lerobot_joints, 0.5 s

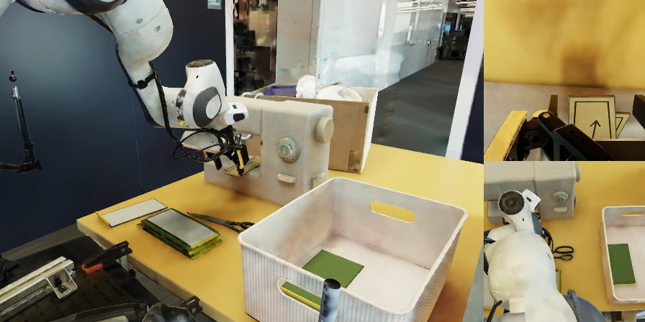R joints 12 44 5 -98 -11 163 9, 727 222 102, 35 10 -93, -27 96 0, 76. Camera 73 -566 493, 63 70 -33, 75 -66 0
{"j1.pos": 11.7, "j2.pos": 44.3, "j3.pos": 5.1, "j4.pos": -97.9, "j5.pos": -11.3, "j6.pos": 163.3, "j7.pos": 9.3, "grip.pos": 86}

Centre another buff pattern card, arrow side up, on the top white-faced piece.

{"j1.pos": 12.1, "j2.pos": 47.6, "j3.pos": 4.8, "j4.pos": -94.0, "j5.pos": -11.4, "j6.pos": 162.9, "j7.pos": 9.3, "grip.pos": 85}
